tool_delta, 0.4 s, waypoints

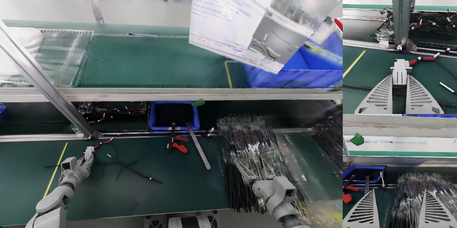R 413 626 193, -3 40 91, 100 -3 4, 119. L -447 811 249, -19 65 74, 97 0 25, 36. Camera 830, 5 81 59, 100 -6 0

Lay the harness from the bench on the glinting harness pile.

L519499486500503500464
